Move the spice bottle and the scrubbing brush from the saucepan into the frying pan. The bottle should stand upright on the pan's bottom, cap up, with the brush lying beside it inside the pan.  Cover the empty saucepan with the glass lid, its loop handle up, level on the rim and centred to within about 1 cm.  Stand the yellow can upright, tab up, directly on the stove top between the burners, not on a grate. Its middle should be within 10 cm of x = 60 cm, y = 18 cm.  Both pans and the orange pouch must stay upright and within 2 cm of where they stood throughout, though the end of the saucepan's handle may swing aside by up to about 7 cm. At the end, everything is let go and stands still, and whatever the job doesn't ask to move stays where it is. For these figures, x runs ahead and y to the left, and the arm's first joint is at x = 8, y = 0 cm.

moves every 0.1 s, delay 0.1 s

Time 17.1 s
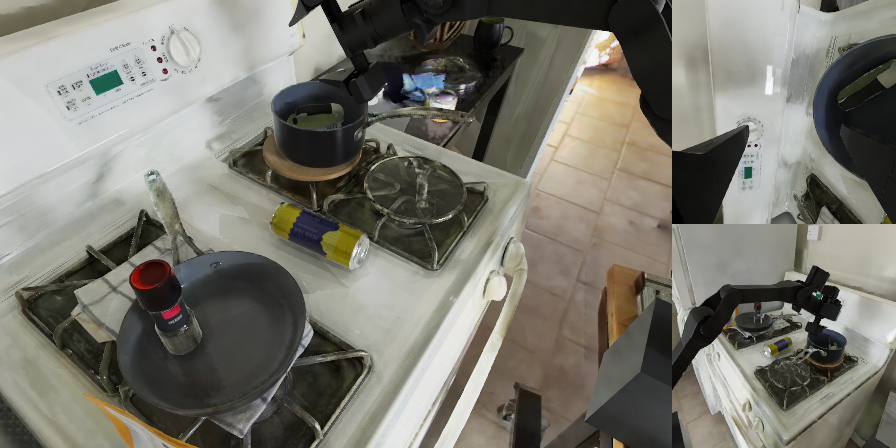C545 R491571415431552550549585480085

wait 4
R493502501502495503500
R485504500504490506500
R478507499505485508500
R476506500506483509500
R475510499506483509500
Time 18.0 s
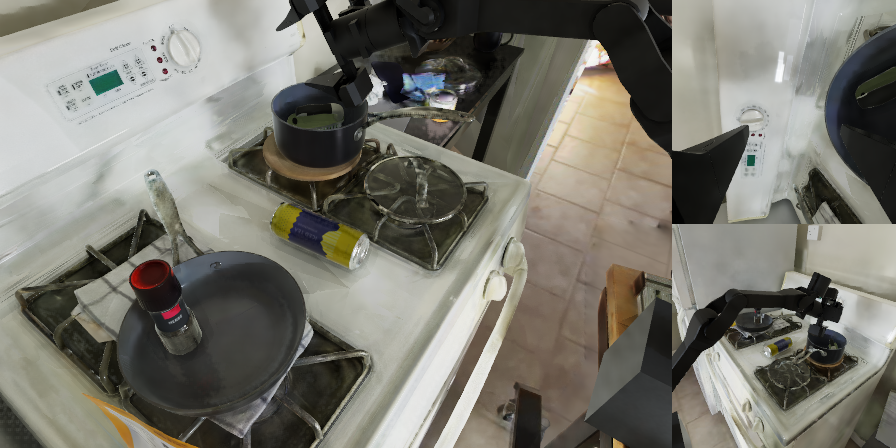C545 R485573415420543541544589491085

R476514499506484509500
R485525499503490506500
R495535500501496502500
R499536501
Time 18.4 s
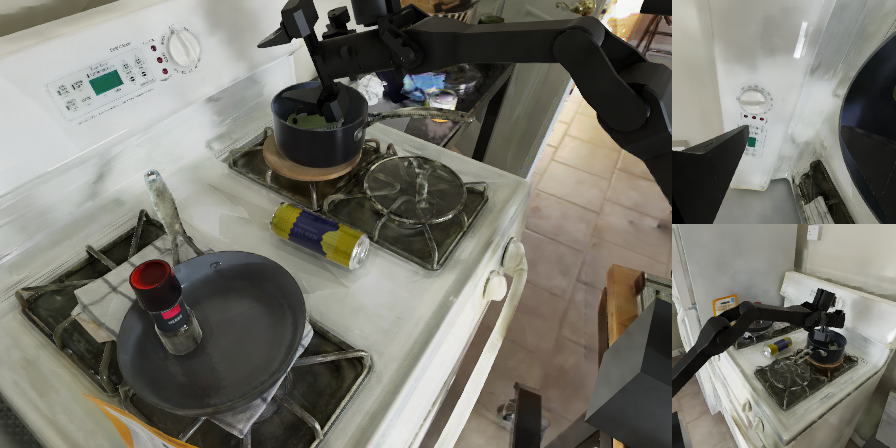C545 R477580414409532528534594503085

R500533502
R500526501
R499524500
R502514504500506501500
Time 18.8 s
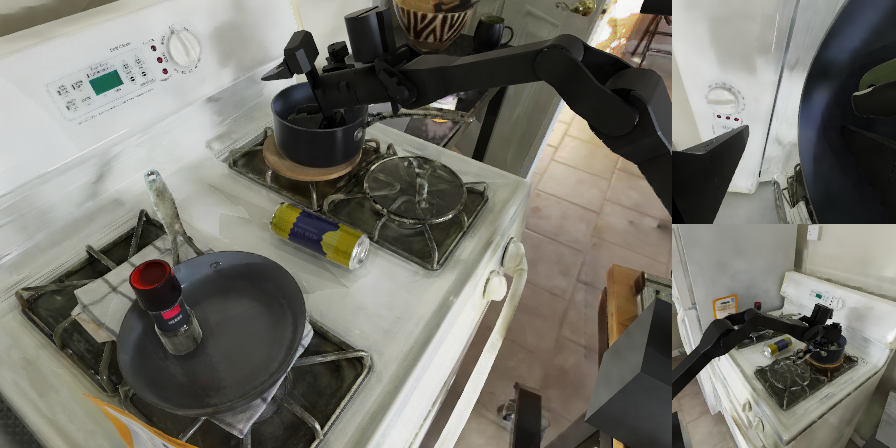C545 R477592414410533528535594503085

R505505509499512501500
R507500512498516501500
R508499512498518501500
R509499513498519501500
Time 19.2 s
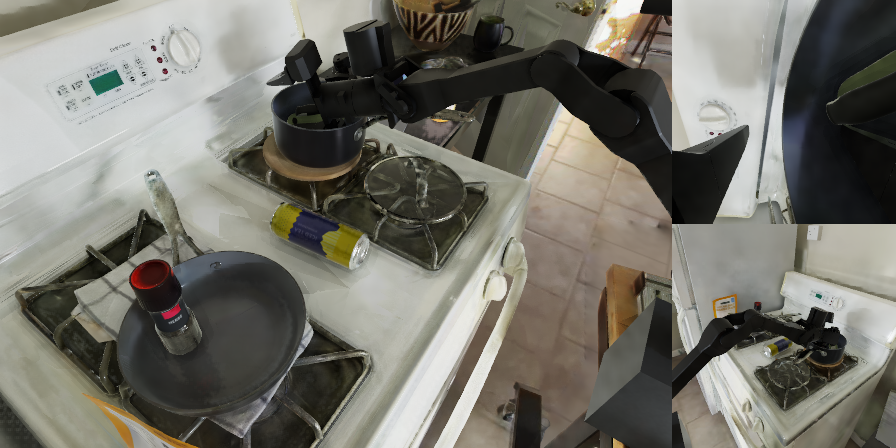C545 R479595418415532542534594497085

R509501513498519501500
R511500514498519501500
R512499514497519501500
R513500513496519501500
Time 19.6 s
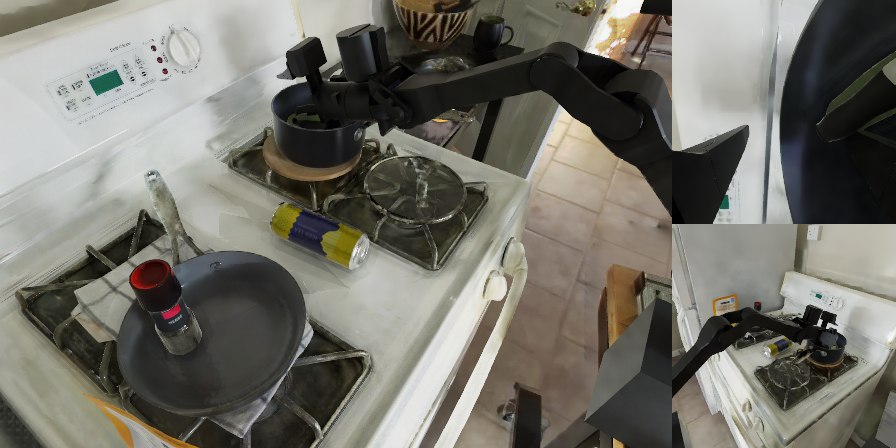C545 R483595423429533562532594486085

R514500513496519501500
R513501512497516500500
R511501510497513499500
R506501505498507500500
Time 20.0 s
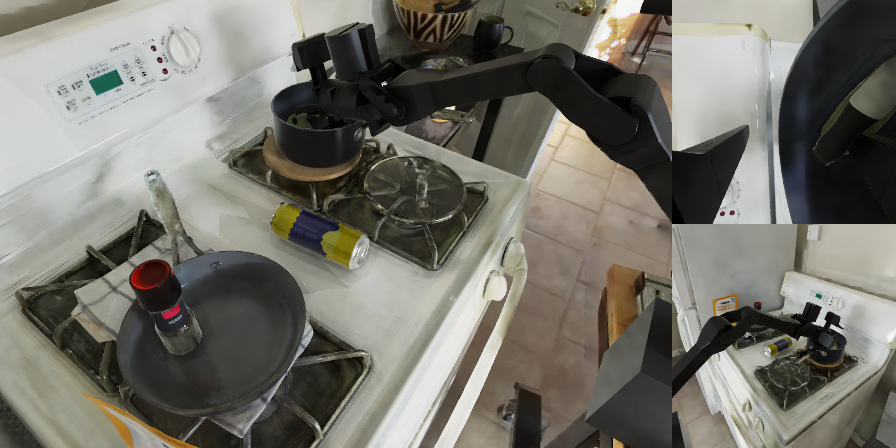C545 R488595428447536577527593475085

R502501501
R498499504500501500490
R497497507500501499490
R496494509
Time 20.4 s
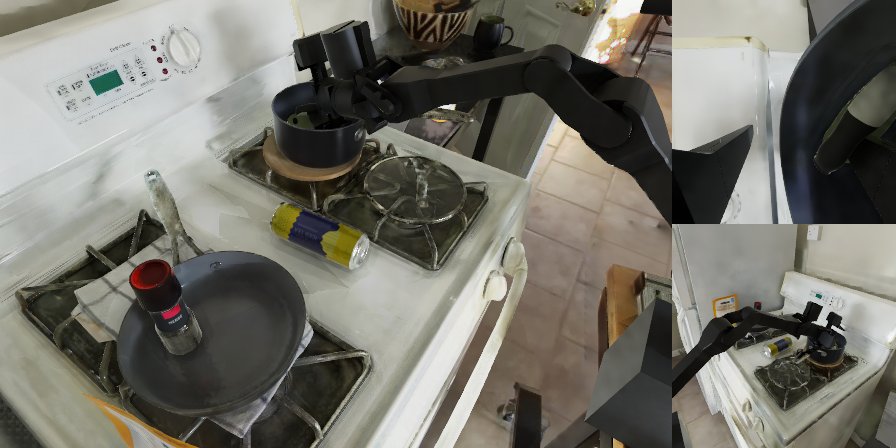C545 R488594430449537578526593473072

R496494508
R499497506500500500460
R499499501500499500460
R500501500500500500460
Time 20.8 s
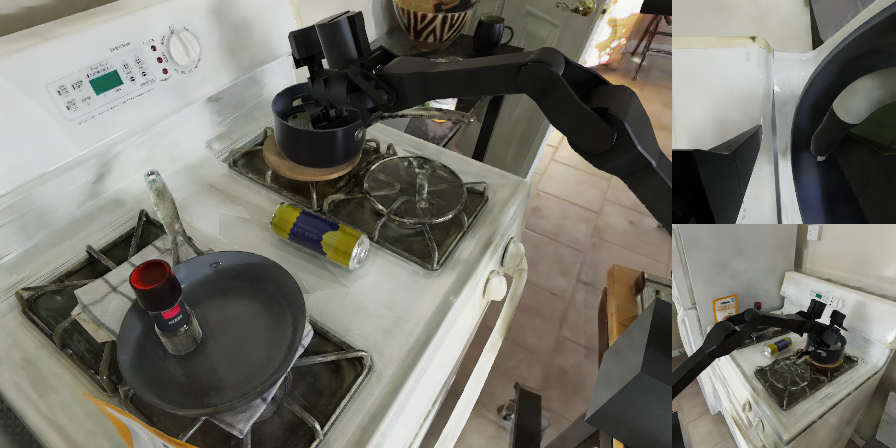C545 R487593432449537578526593473050

R500500500500500500461
R500500501500500500483
R500499501500500500491
R500499500500500500493
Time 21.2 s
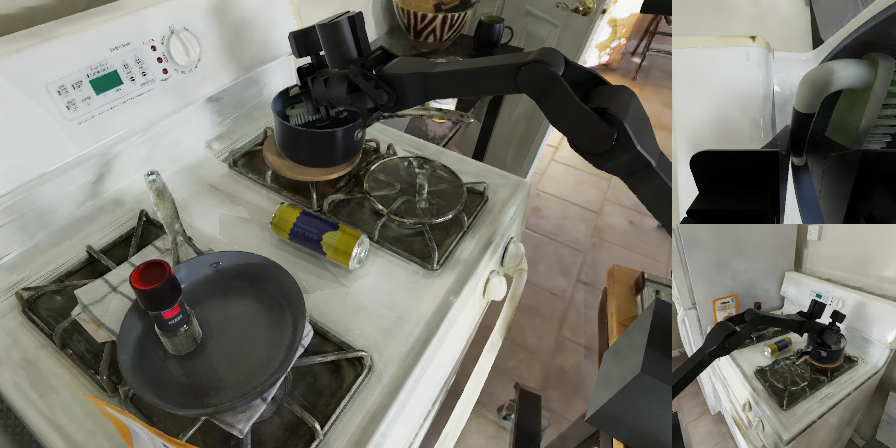C545 R487593432449537578526593473008

R500500499500500500493
R500502500500500500493
hold
hold
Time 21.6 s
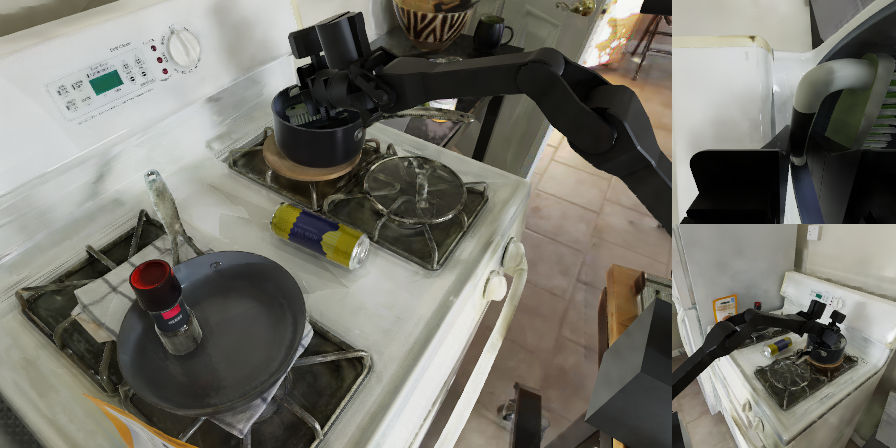C545 R487593432449537578526593473008

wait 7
R500490500
R500479500
R501466500503500504493
R502458500506500507493
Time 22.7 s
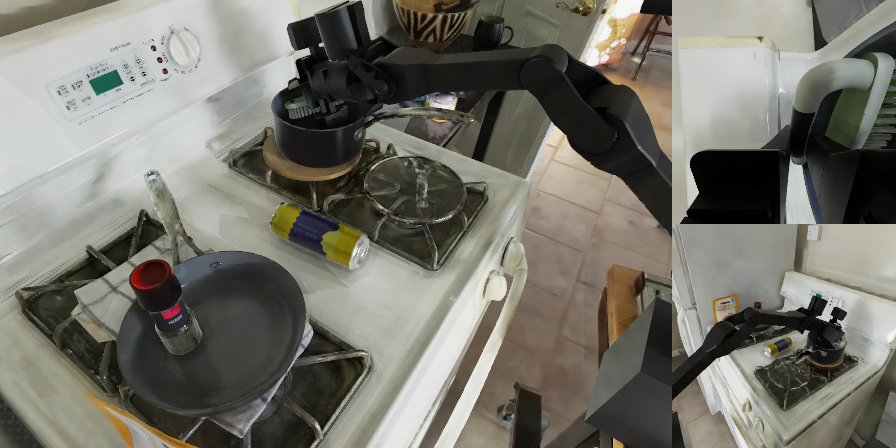C545 R487588432449536578526593474008

R501456493507498508493
R502456488506497507493
R499476463500490498493
R498496443495484490493
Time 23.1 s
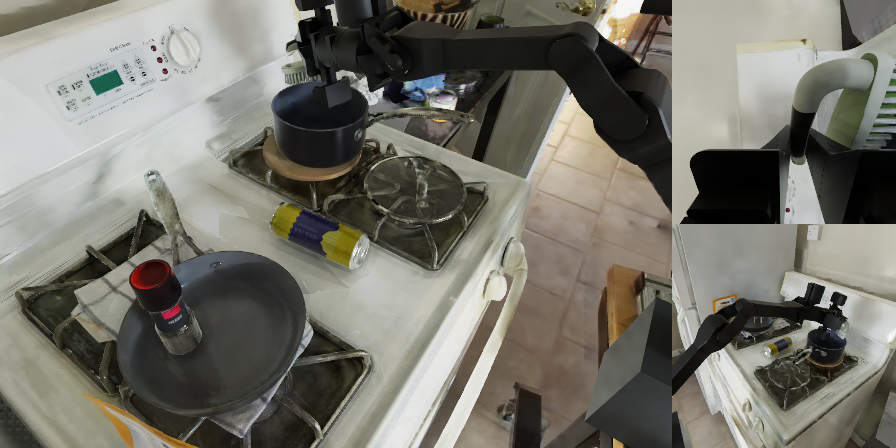C545 R487570427442526578519597482008

R498507432492480486493
R499509432491480485493
R500508432491480485493
R499509431491479485493
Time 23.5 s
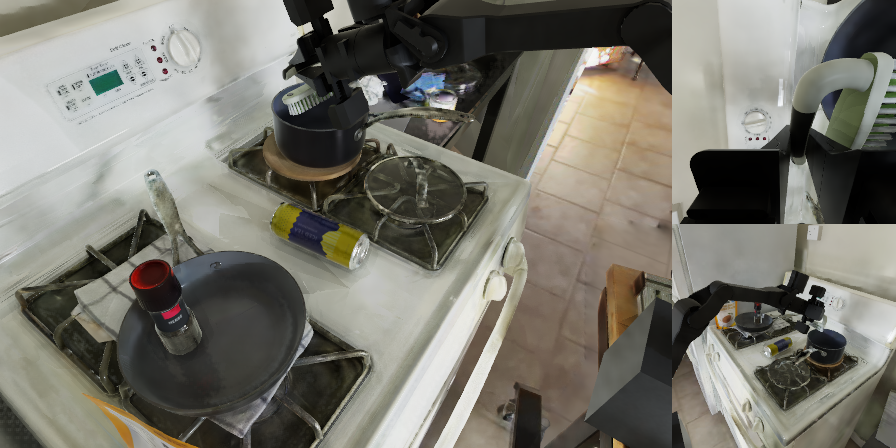C545 R487572399431547555543588479008

R498509431492480486493
R497510431492481486493
R496510433494483488493
R495510435495485490493
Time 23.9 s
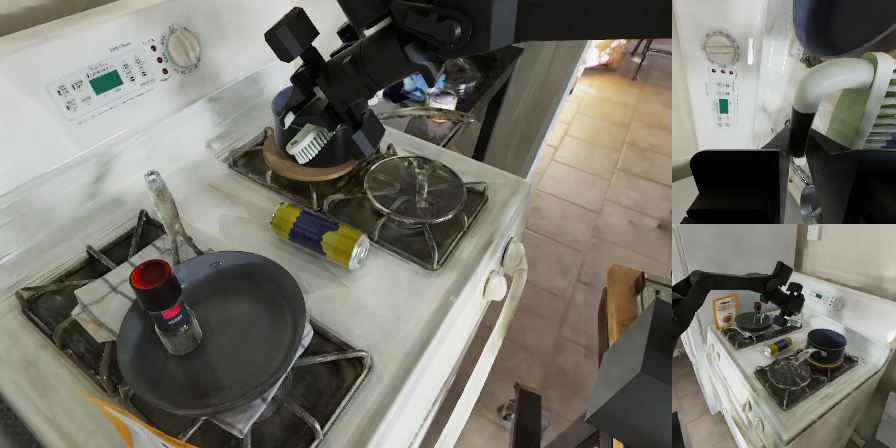C545 R486575375430563532562577483008

R492510436496487492493
R491511437497488492493
R489510438497488494493
R488512439497489494493
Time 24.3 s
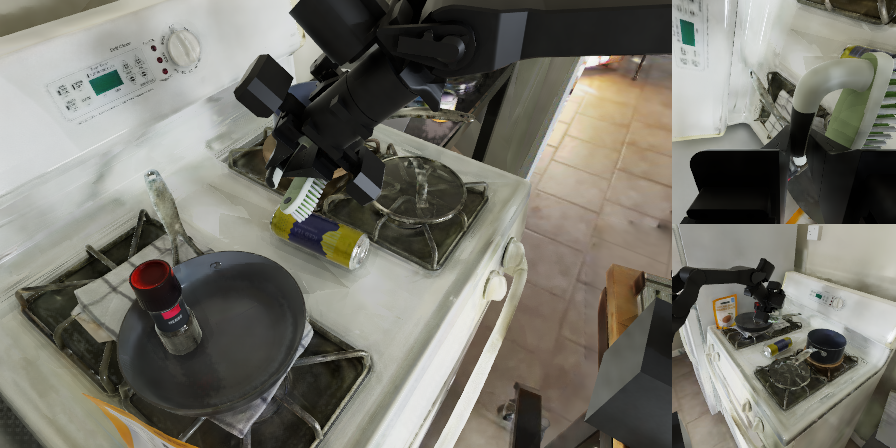C545 R483579349433572516572569493008

R488511440497490494493
R488511440497489494493
R489514444498490495493
R489516450498491495493
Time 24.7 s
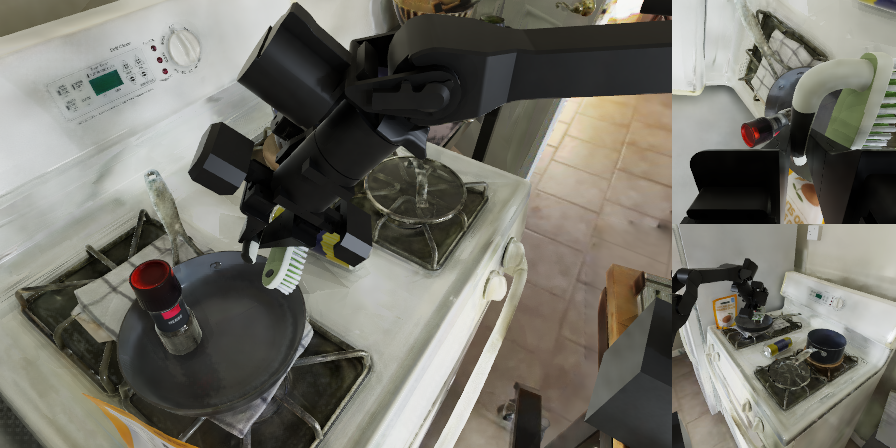C545 R479584324438578503578562502008

R490519467499495496493
R492521482499497497493
R493522494500499498493
R493523498500500498493
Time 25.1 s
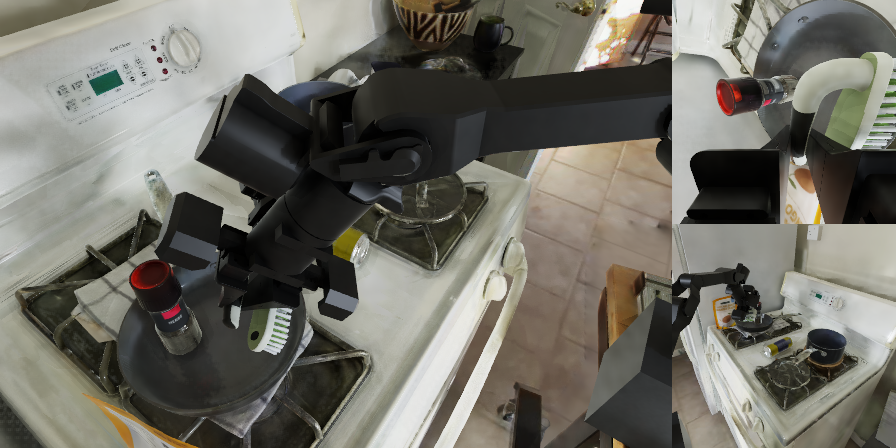C545 R475592312442581497581558507008

R493524500500500498493
R493524500500500498493
R494523500500500497493
R494521499
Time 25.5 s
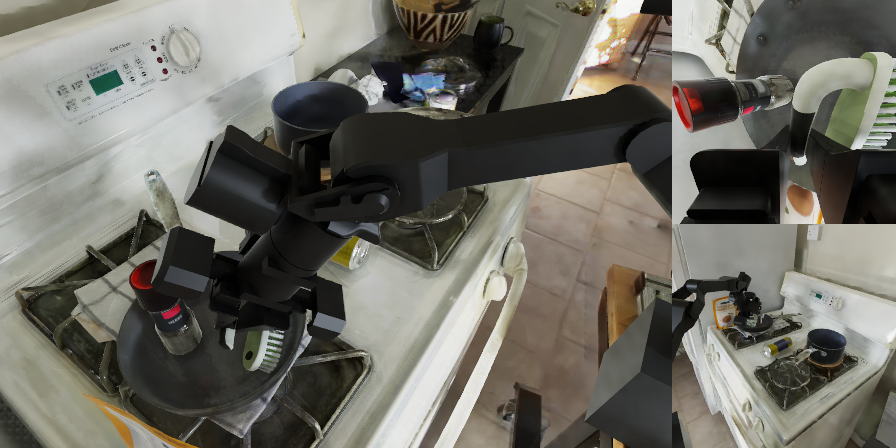C545 R473601312444583497583556507008

R497511500
R499505501
R500502500
hold
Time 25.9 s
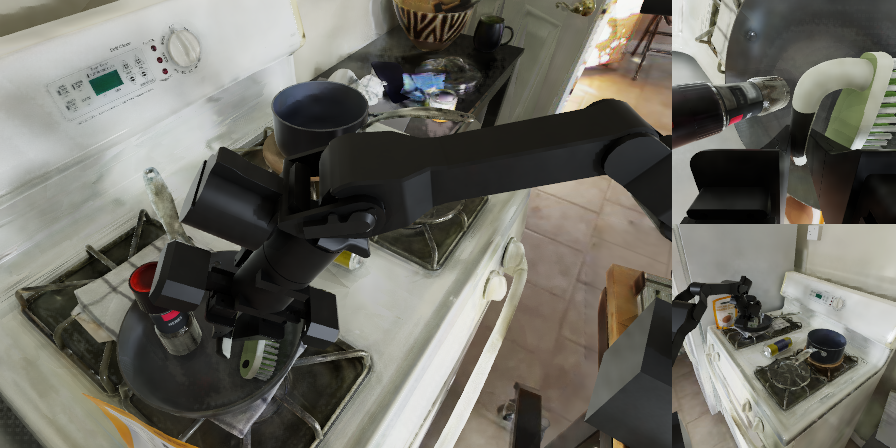C545 R471604312444583497583556507008

R501503500
hold
hold
hold
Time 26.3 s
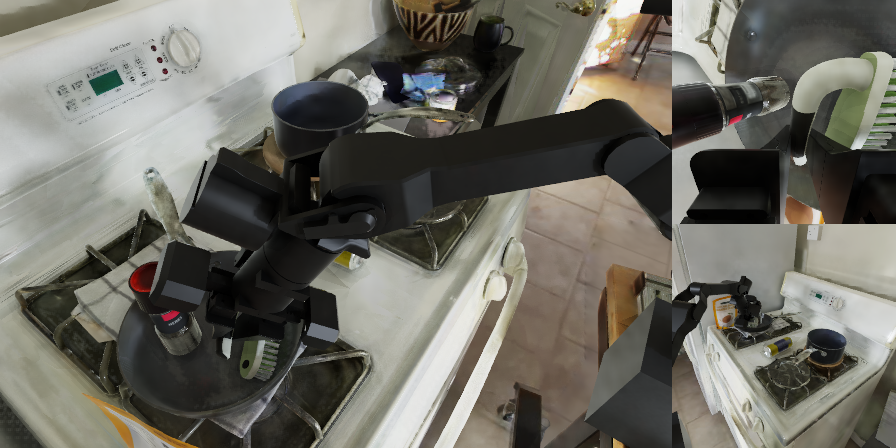C545 R471604312444583497583556507008

R500501499500500499519
R500501500500500499519
R500500500500500500517
hold
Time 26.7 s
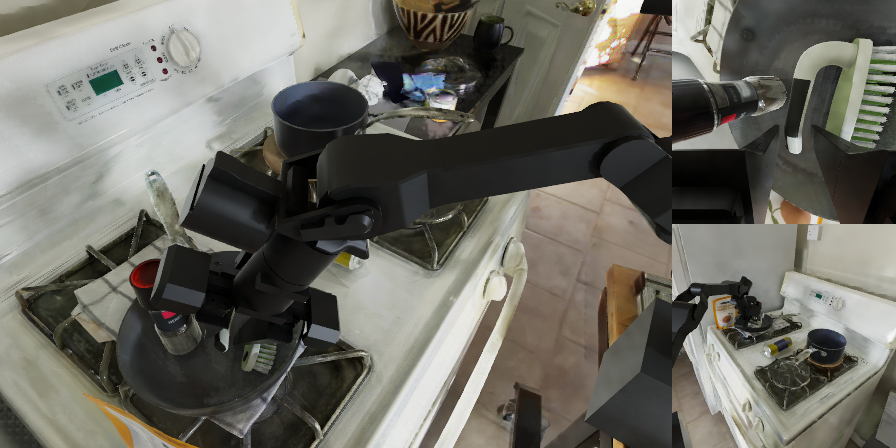C545 R472605312446584497584555507026

hold
hold
hold
hold
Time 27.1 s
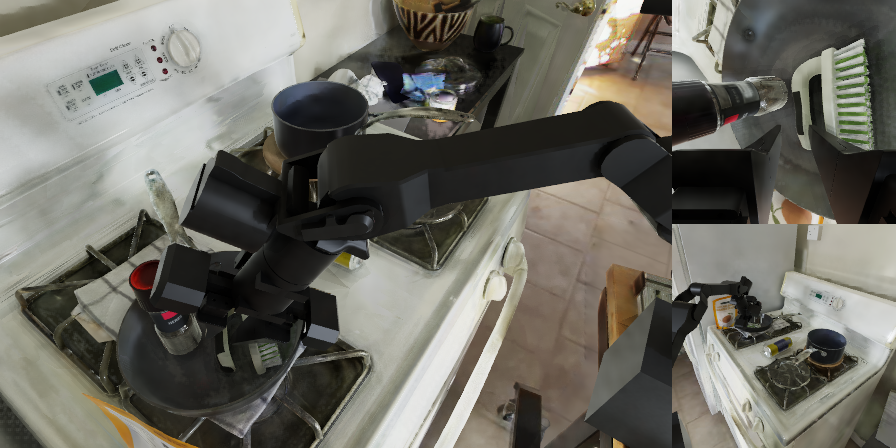C545 R472605312445583497583555507025

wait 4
R507490500
R514481500
R522473503501500500500
R526471505503500499500
R535480518510499498536
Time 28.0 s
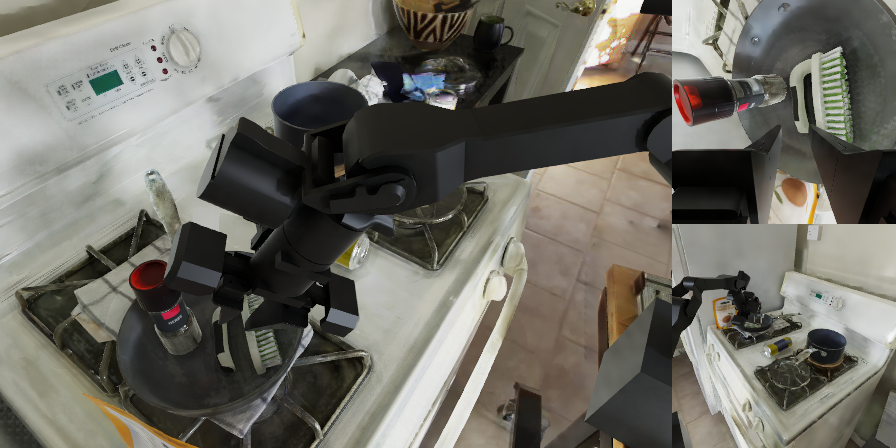C545 R478597312445584498583555507025

R542489529516497497536
R547499538520497496522
R548500541522497495500
R550500542524497495500
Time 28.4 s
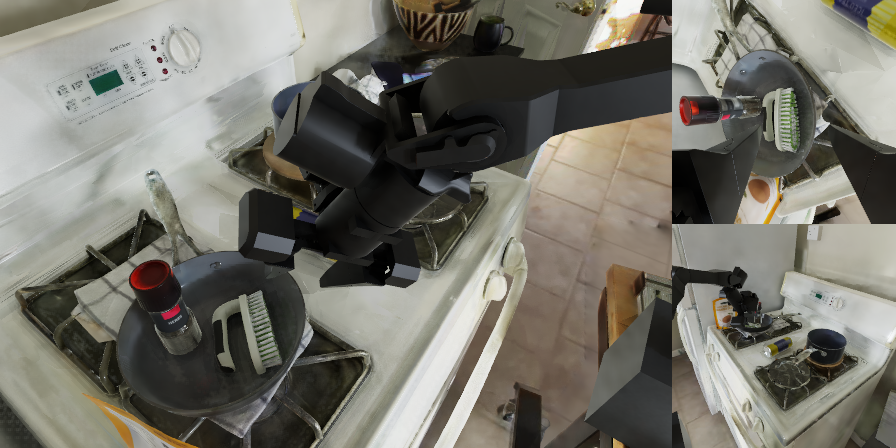C545 R495592324448584514585548522062

R550500542524496495500
R549501543523497496500
R548501543522497496500
R545504545521496496500
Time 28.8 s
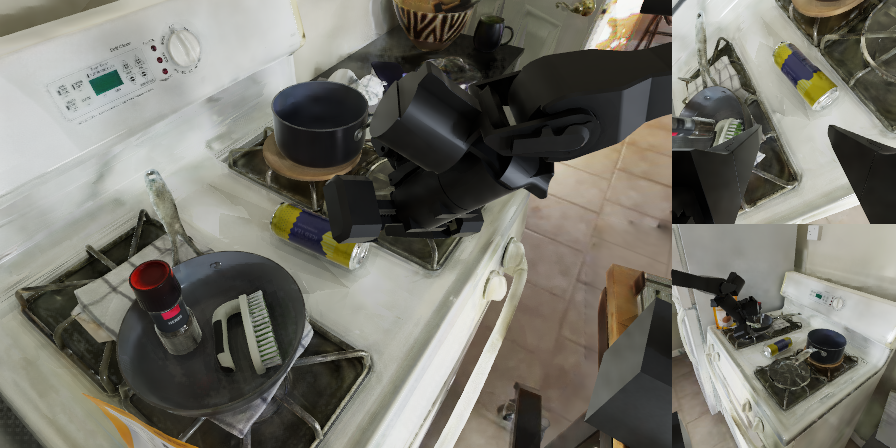C545 R514591341451579537585533541062

R542506548520495496500
R536509550519495497500
R533511553519496497500
R529513552519498496500
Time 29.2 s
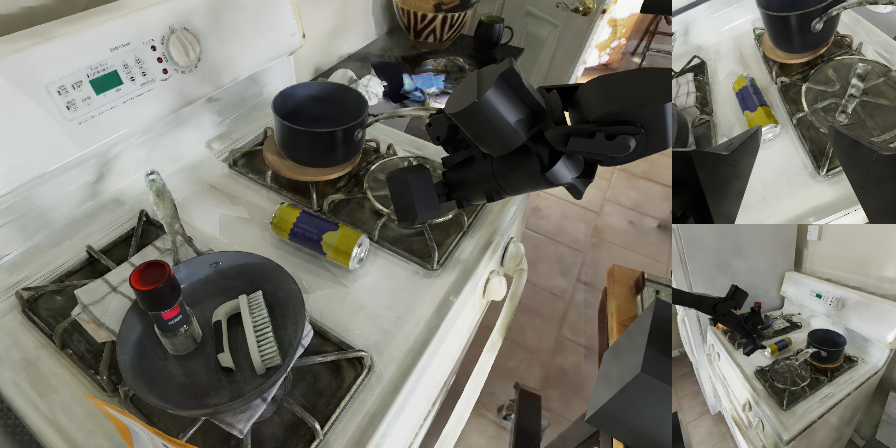C545 R530594361451569554583517554062

R526513549518500496500
R518510536513500497500
R514508527509499498500
R506504512504499499500
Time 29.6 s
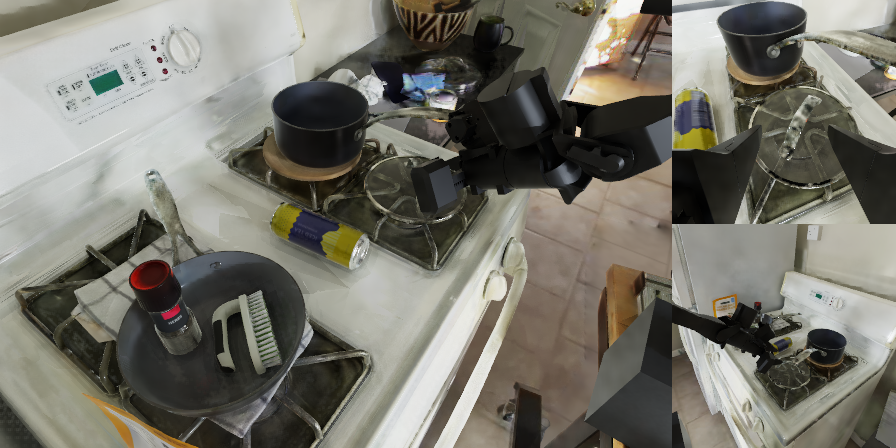C545 R539599379453557567582501557062

R502501504
hold
hold
hold
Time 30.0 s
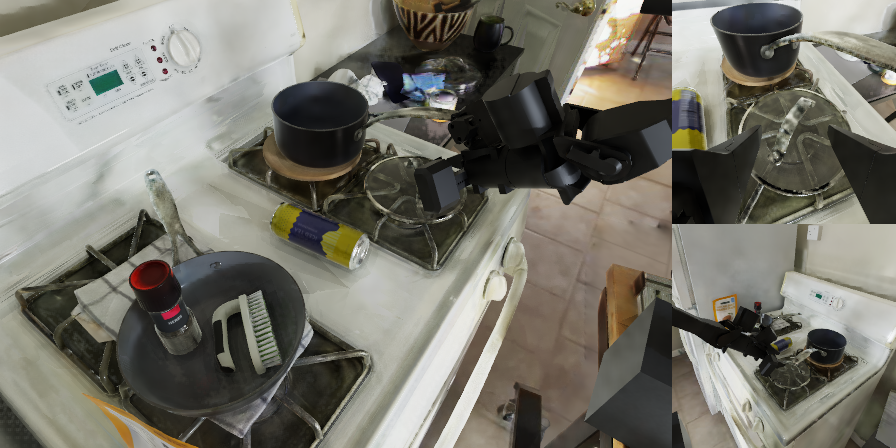C545 R540599380452557567581500558062

hold
R497506506
R492508511
R489511515
R489513516
R490512515
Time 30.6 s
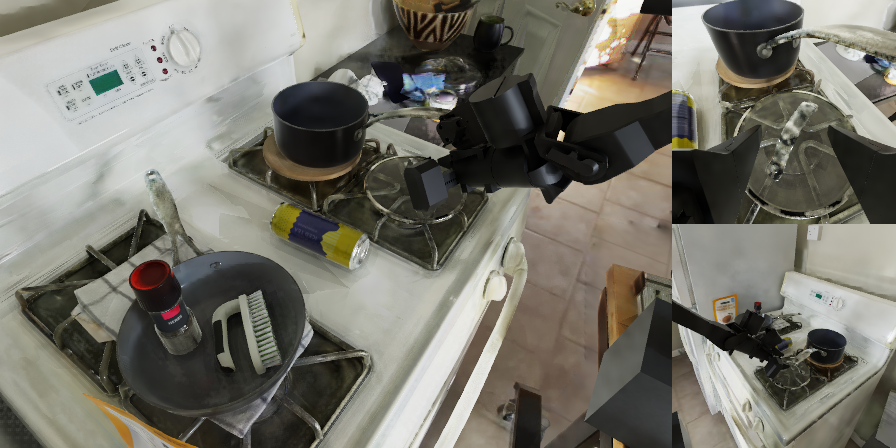C545 R536603385452557567582500558062

R491510512
R495505507500500500460
R498502502500500500460
R499500500500500500460
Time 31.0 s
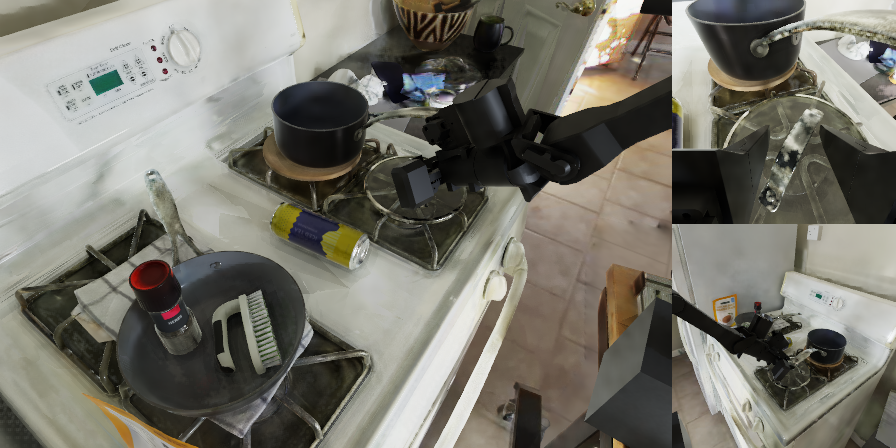C545 R534606389452557567582501558036

R500501500500500500475
R500501500500500500488
R500500500500500500489
R500501499500500500489
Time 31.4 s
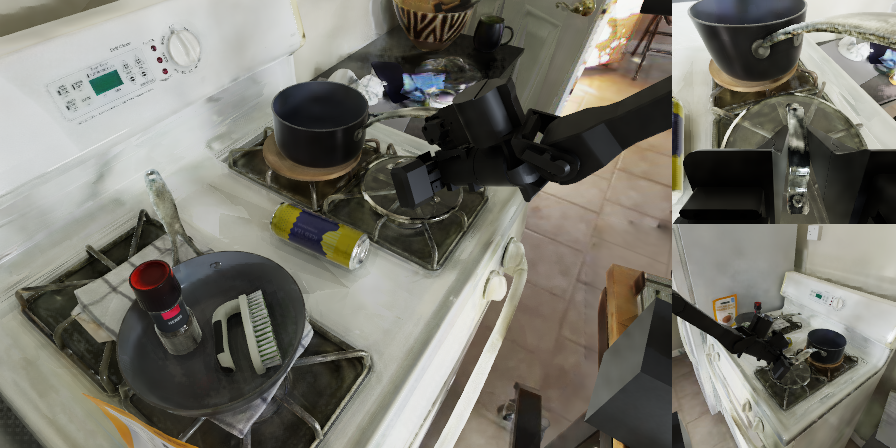C545 R534605389452557567582500558012

hold
hold
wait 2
R497495494
R494491487
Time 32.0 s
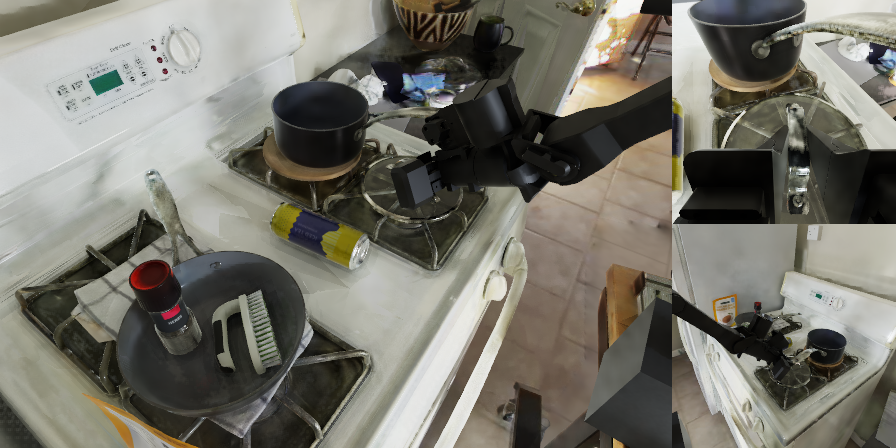C545 R534605388452557567582500558012

R491488480500499500490
R490486479500498501490
R488483472500494501490
R485480466500491502490
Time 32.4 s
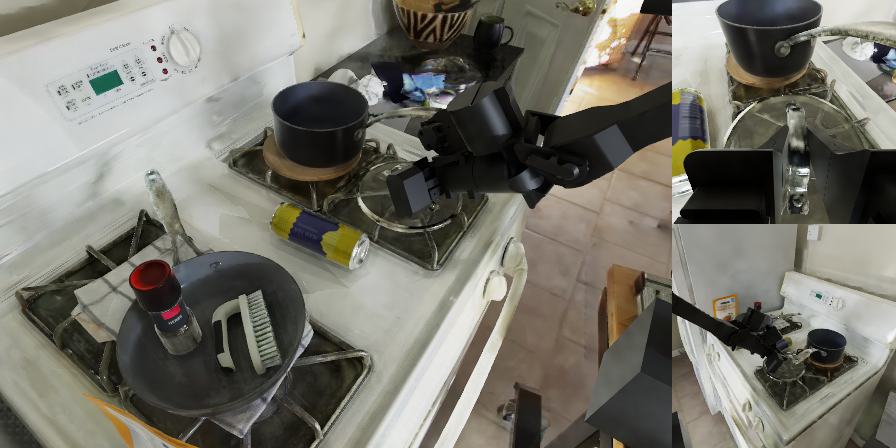C545 R531602380452558566580500560012

R483464476501491501490
R483449490501492501490
R483440503501493501490
R483440508501492501490
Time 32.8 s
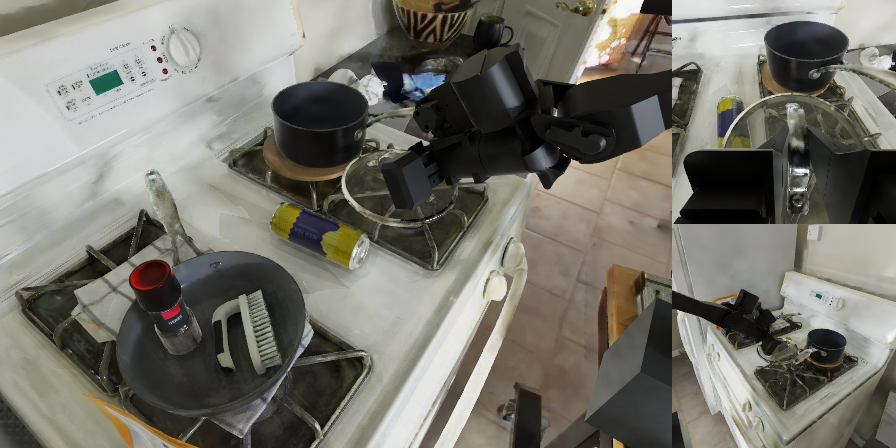C545 R524588373444558559573500568012

R478459524501493501490
R473476537501495501490
R471492545501496501490
R471496547501497501490
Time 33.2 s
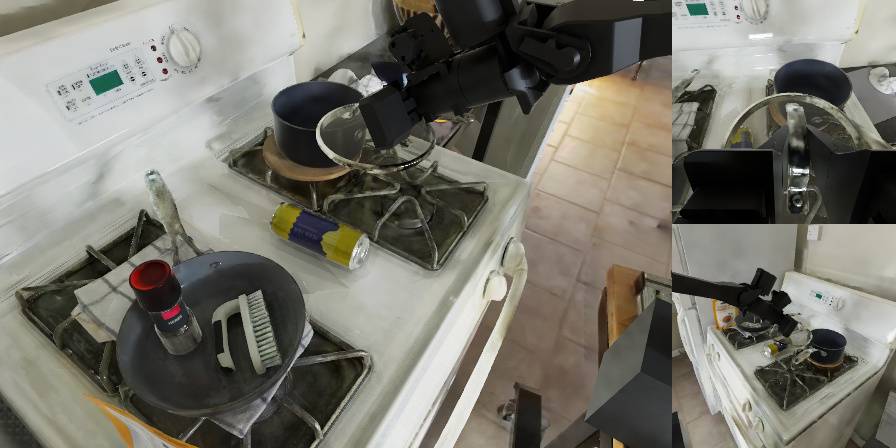C545 R515575384439557555567500574012

R471500547501497500490
R471499548501497501490
R472499546501497501490
R472498544501496501490
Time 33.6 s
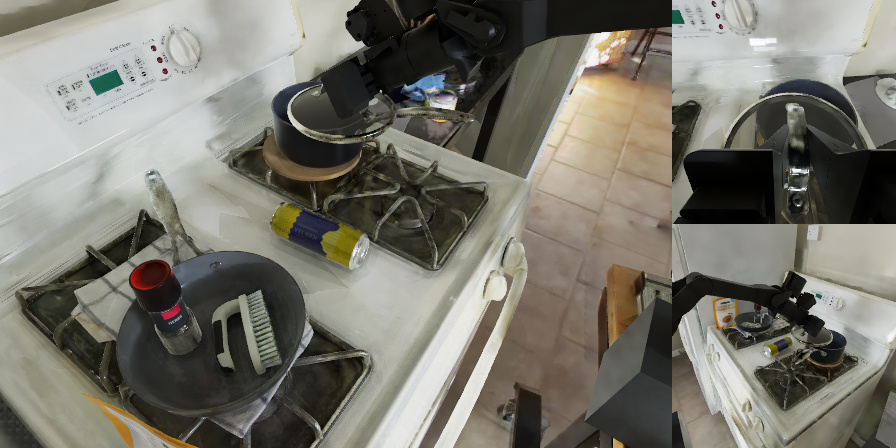C545 R502578405437557552564501577012

R479498534
R485496525
R491496512
R497495504
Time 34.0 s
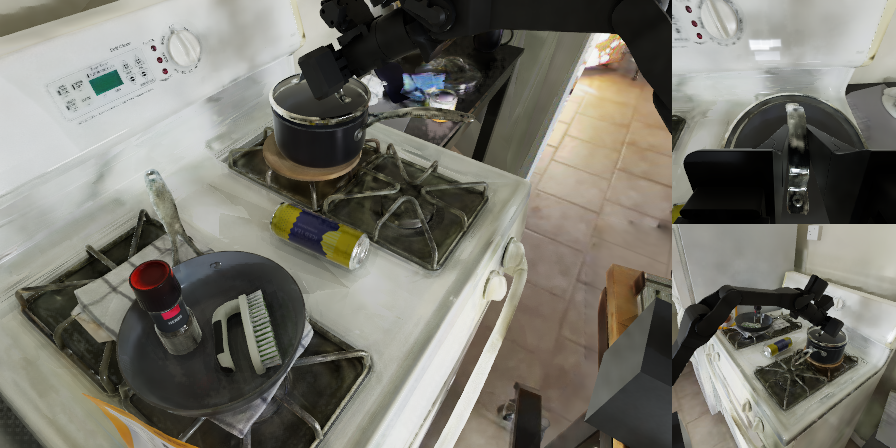C545 R495579416436558551563501578012

R500496500
R499494499
R499494499
R500494500
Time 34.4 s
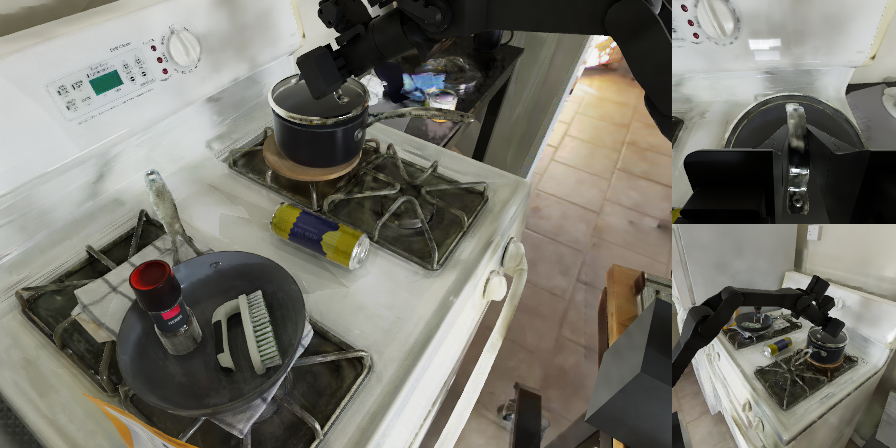C545 R495579416436558551562501578012

R500496500
R499498499
hold
hold
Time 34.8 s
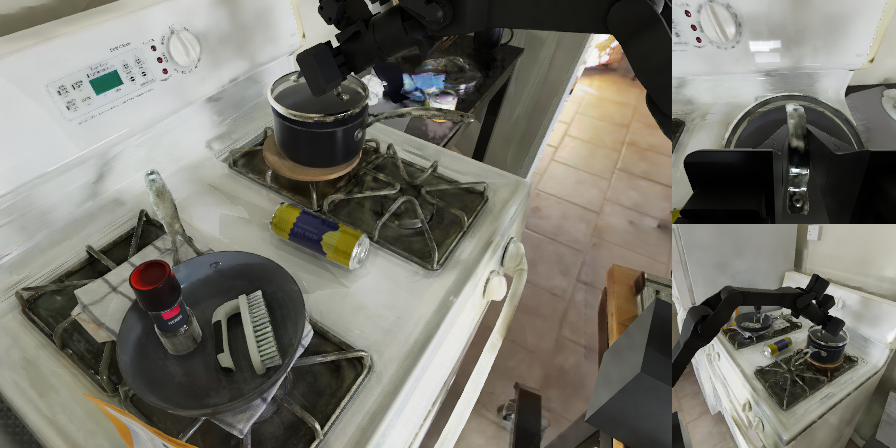C545 R495578416435557551562501578012

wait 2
R500503500
R500508501
R501510501
R501511502
R501512501
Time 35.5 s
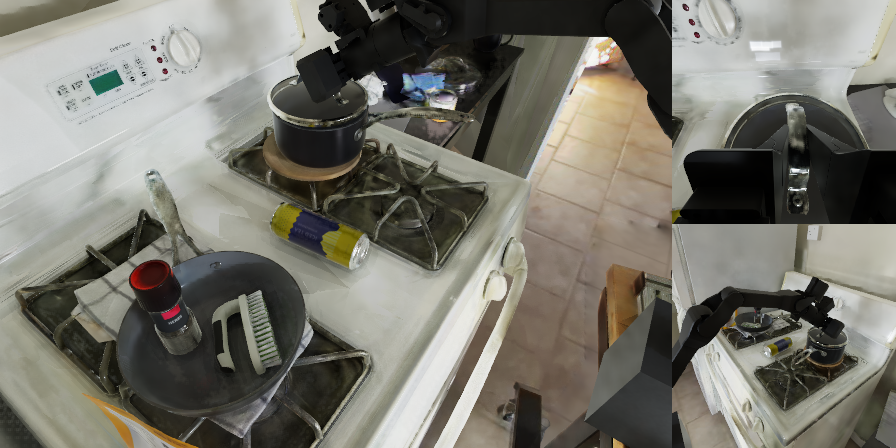C545 R495581416435557551562501578012

R501511501
R501507501
R501505500
R501506500
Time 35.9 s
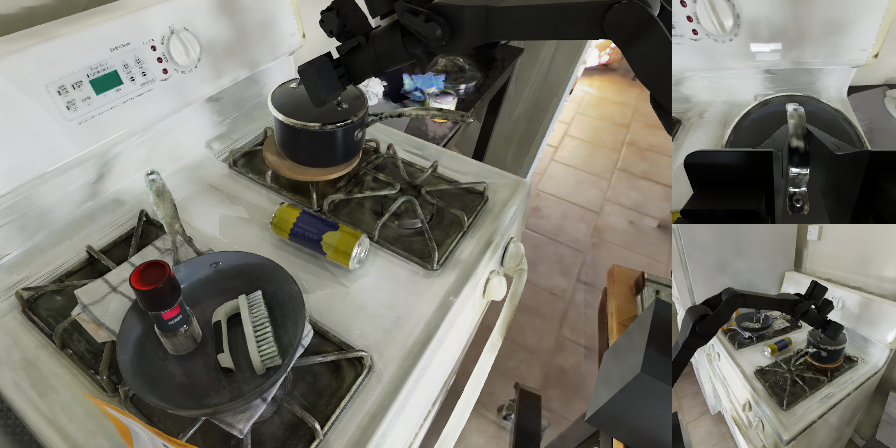C545 R495582416434556551562501579012

R501505501
R501505501
R501505501
R501503501
R501503501
R500504500
R500503499
R500503500
R500503499
hold
R500502500500499499534
R500501500500499500534
R500501500500500500529
R499497499500500500507
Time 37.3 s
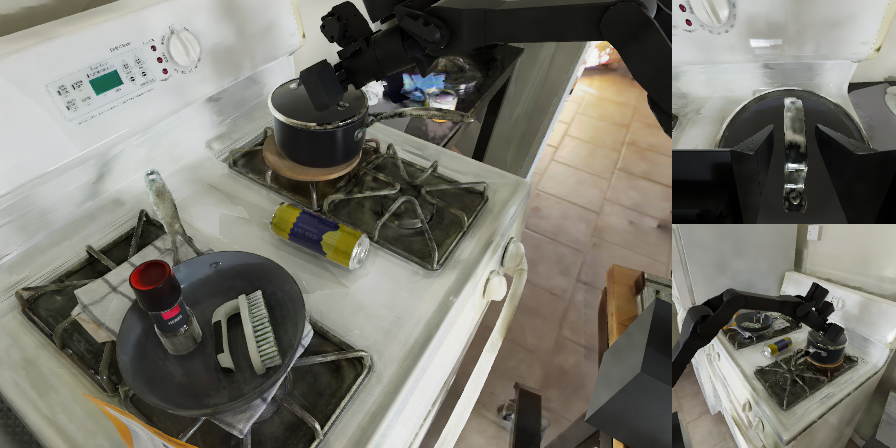C545 R496584417435557550562501579043

R499496499
R500497501
hold
hold
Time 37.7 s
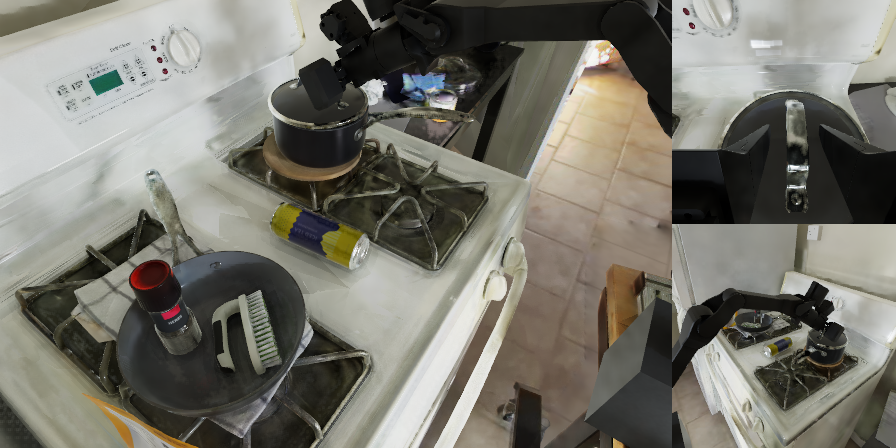C545 R495583416435557550561501579045

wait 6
R507494494
R514489489
R520485482
R523483478499500499500
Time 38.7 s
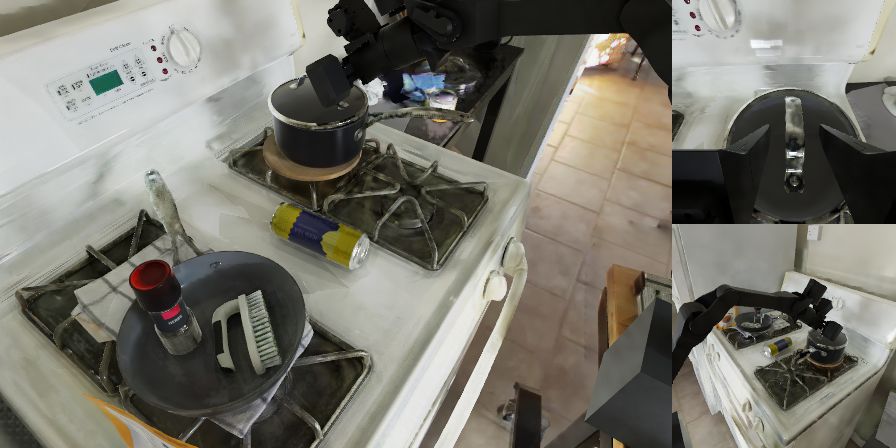C545 R499580414435557550561501579045

R518491466496498494500
R511500456493497490500
R505510447491497487535
R502515443489496485535
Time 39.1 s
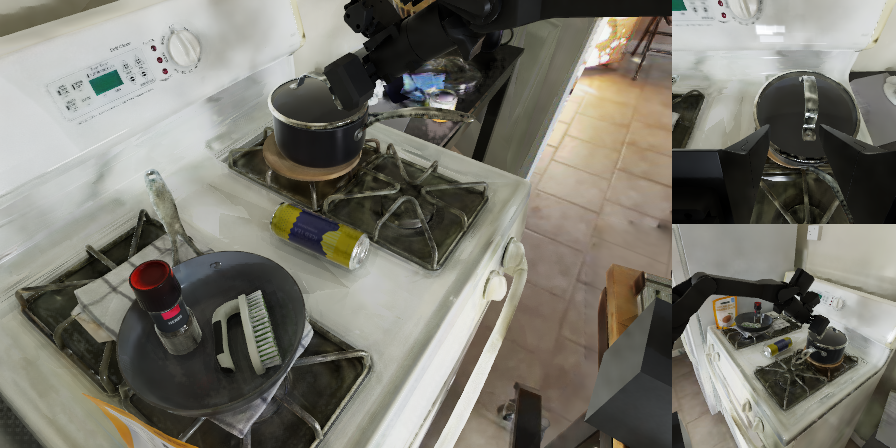C545 R505577399439566545559500581052

R499520444489496484522
R497524446489496483500
R494535453489496483500
R491541459489496484500
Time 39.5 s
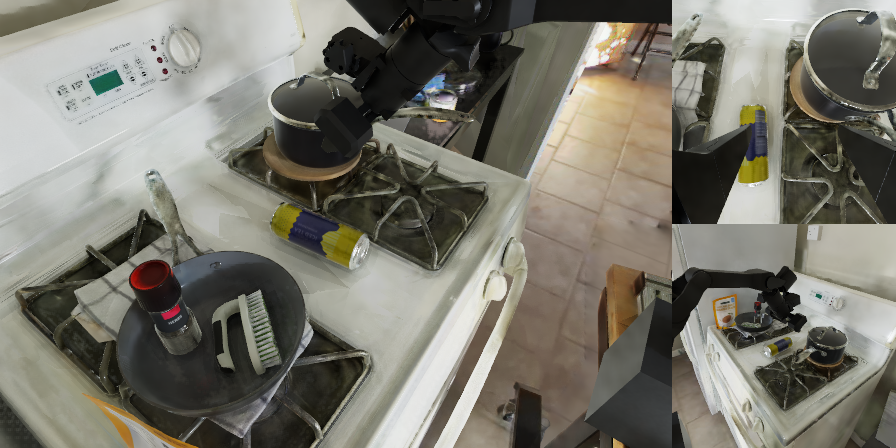C545 R505585377454584530554499584081

R489545468490496486500
R489543475492497488500
R491533482494498491500
R494523488496499494500
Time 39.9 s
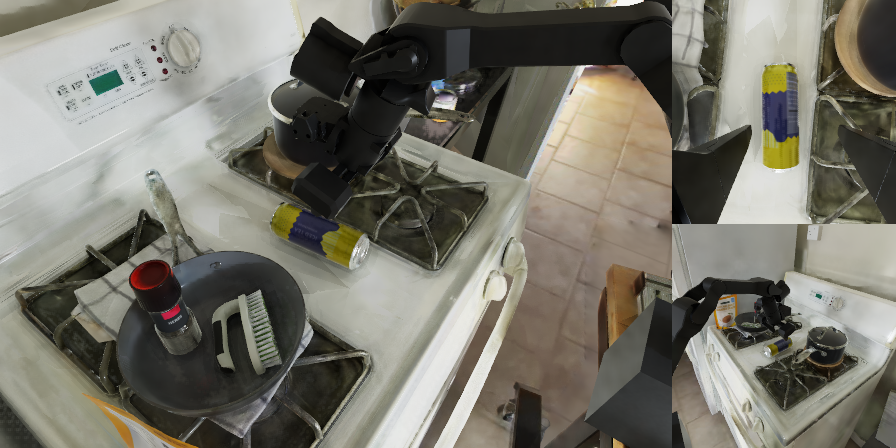C545 R501604364472594517550500587081

R496511494498499497500
R498503498
hold
hold
